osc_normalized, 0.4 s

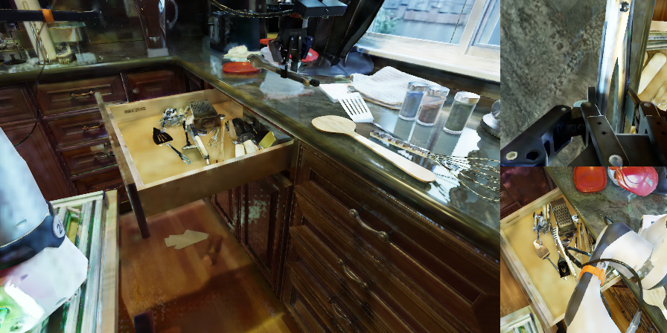R 606 290 92, 0 0 -100, -98 -21 0, 27. Camera 220 -392 293, 31 78 -55, 93 -37 0

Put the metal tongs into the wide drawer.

[-0.169, 0.009, -0.005, 0.000, 0.000, 0.000, 0.99]
